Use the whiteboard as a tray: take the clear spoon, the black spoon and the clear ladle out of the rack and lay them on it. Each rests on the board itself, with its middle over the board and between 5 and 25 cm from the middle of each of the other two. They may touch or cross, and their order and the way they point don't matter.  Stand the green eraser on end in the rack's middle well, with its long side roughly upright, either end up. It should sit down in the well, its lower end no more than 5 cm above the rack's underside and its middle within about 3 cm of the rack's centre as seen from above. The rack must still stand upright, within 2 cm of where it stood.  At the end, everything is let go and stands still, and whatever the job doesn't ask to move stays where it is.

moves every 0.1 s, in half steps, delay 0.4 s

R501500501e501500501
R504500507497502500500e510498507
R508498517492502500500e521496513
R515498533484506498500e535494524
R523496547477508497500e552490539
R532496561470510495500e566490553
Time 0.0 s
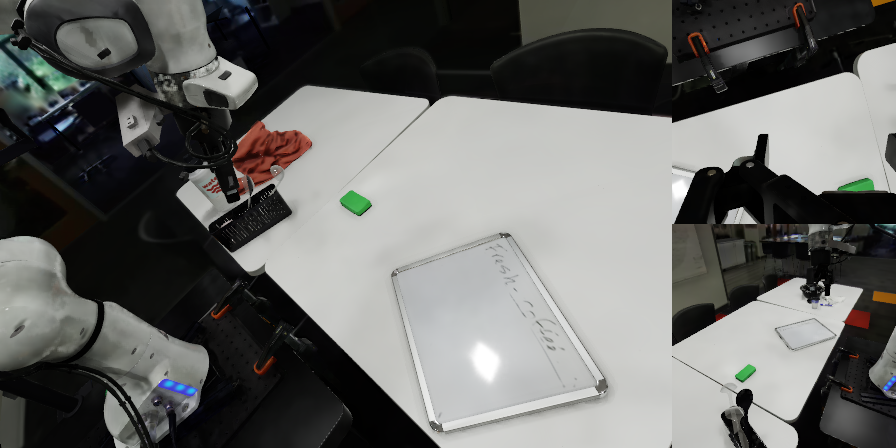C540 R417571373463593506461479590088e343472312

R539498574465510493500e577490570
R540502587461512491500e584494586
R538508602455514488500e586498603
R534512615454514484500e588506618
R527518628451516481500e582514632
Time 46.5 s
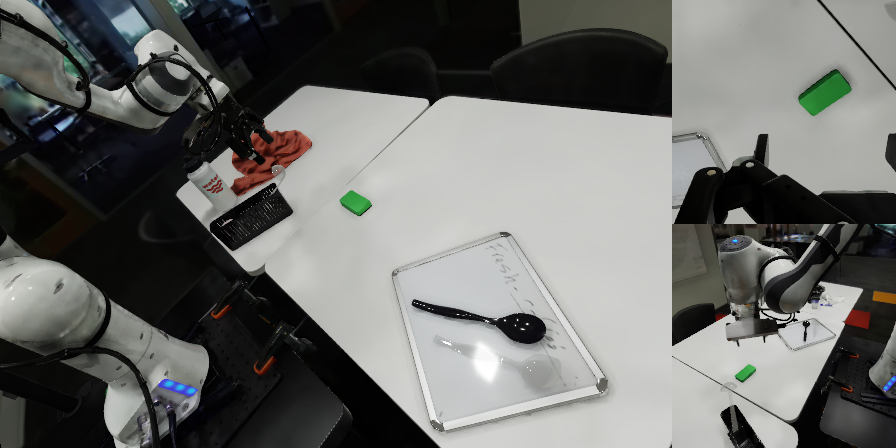C540 R405605451529596496510501599088e361478356

R420572587512486472500e425562584
R433560577512488478500e431556567
R447548566510490482500e443548553
R464538552510492487500e459538541
R483528539509494492500e474530531
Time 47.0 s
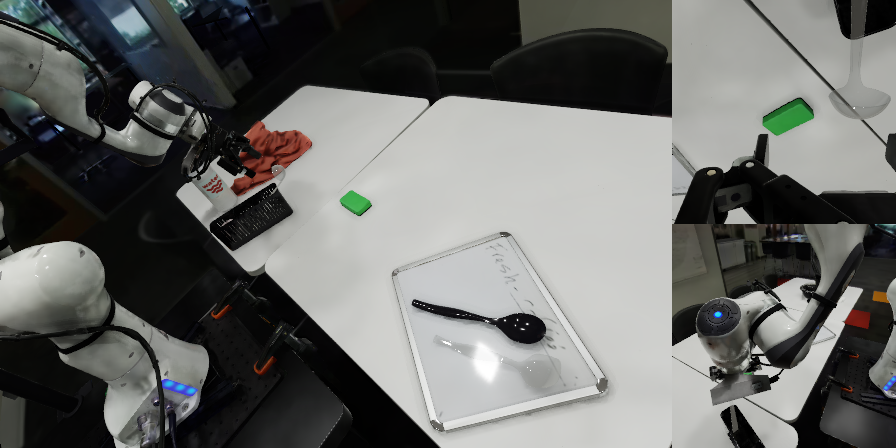C540 R386619466547588501502498600088e352486372

R494522528507496496500
R497520523
R496518521
R491520520
R490520518
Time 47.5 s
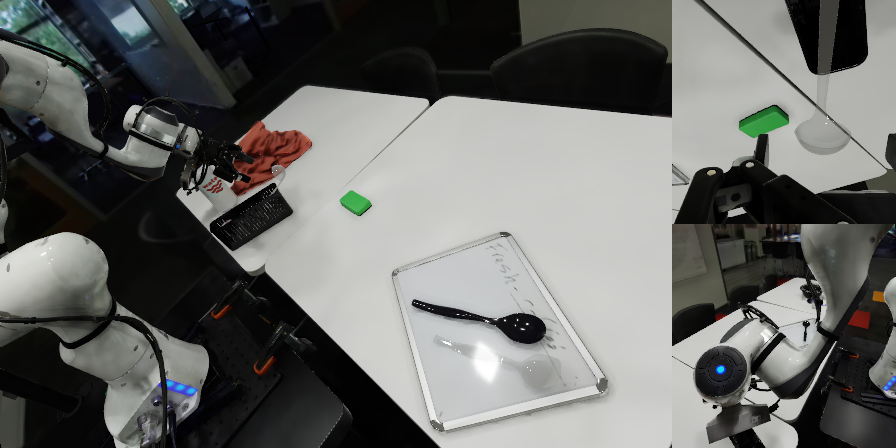C540 R380622472554584506497495600088e344491378

R490520515
R494516511
R497508508
R501502504
R501496501
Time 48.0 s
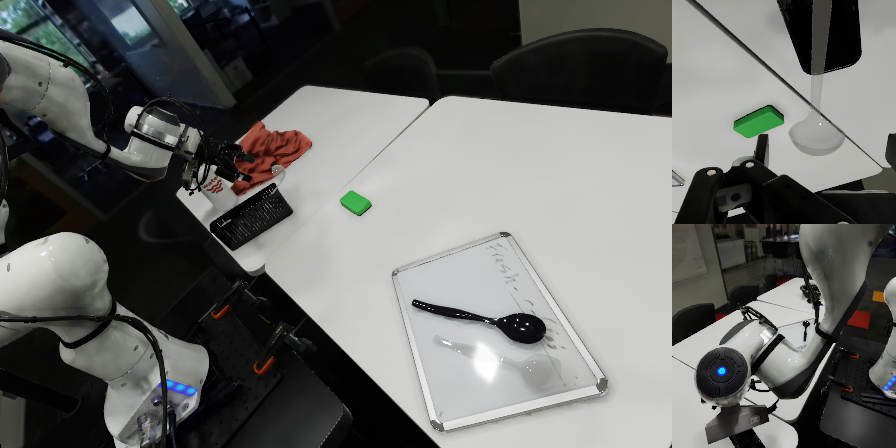C540 R379624473554584508496493600088e344492379

R501494499
R500496497
R499496496
R499496496
R499498496
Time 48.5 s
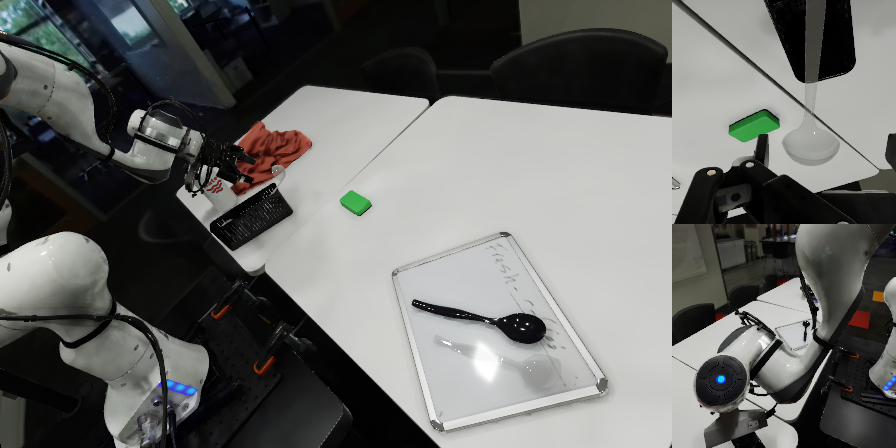C540 R379625475554584508496493600088e343493381

R499498496
R499498496
R499498496
R499498496
R499498496
R499498496
R499498496
R499498496
R499498496
R499498496
R500498494
R499500496
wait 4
R511518503500500500467
R524536505500500500467
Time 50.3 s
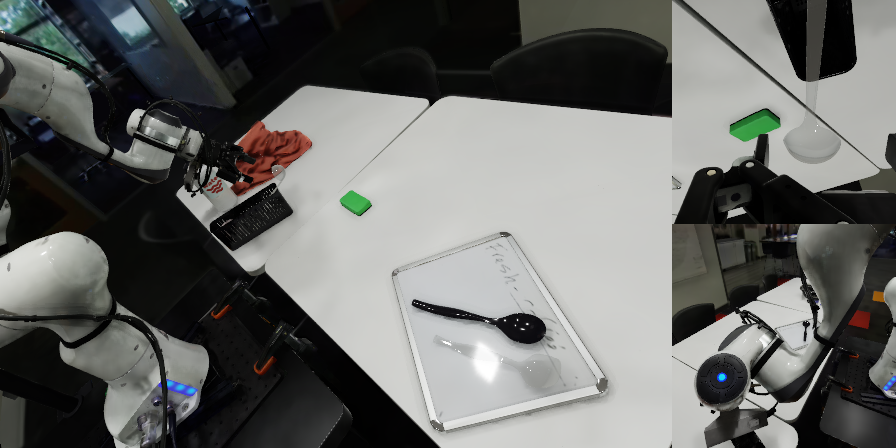C540 R379625474554584508496493600088e343493380

R535554505503500500470
R544568510504500501481
R537558512503500500491
R535556513503502500500
R531550517
R527542522
